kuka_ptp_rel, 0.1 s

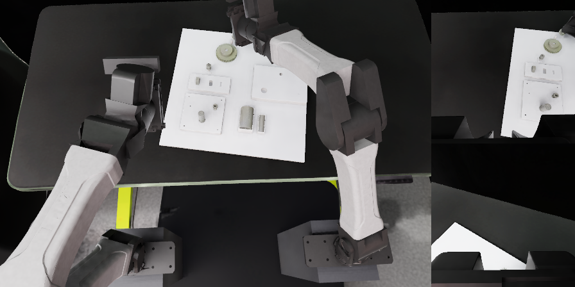R joints 21 135 105 -5 -1 0, 585 -28 64, 77 30 -57, 36 -93 0, 13. L joints -17 66 53 -34 -12 -11, 295 188 160, 70 1 -71, -1 -100 -2, 25. Camera -8 54 786, 35 -1 -94, -4 -100 0

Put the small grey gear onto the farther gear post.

R: PTP_REL {A1 0.01, A2 -0.04, A3 -0.01, A4 -0.07, A5 0.01, A6 0.00}
R: GRIP(0.0)
L: GRIP(25.2)
